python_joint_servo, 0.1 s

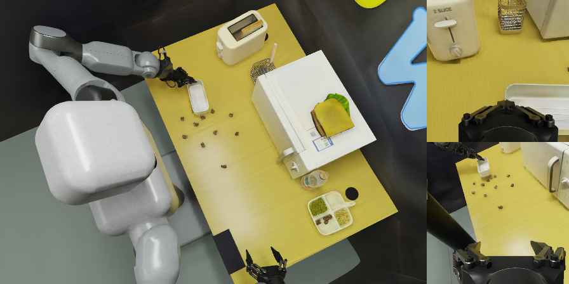R joints 4 -23 -47 105 52 -12 -82, 261 -369 310, 5 68 -73, 91 -33 -24, 89. L joints 118 -24 -48 -112 -60 17 -4, 348 395 67, 66 -15 -74, -19 -98 4, 1. Camera 163 -211 1361, 10 23 -97, 91 -42 0
right.servo_j([0.067, -0.397, -0.817, 1.831, 0.903, -0.210, -1.434])
right.gripper.move(0.089)
left.servo_j([2.067, -0.424, -0.836, -1.957, -1.054, 0.294, -0.073])
left.gripper.move(0.001)

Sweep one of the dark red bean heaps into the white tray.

right.servo_j([0.011, -0.403, -0.782, 1.834, 0.915, -0.201, -1.428])
left.servo_j([2.074, -0.426, -0.848, -1.961, -1.056, 0.299, -0.070])
left.gripper.move(0.000)
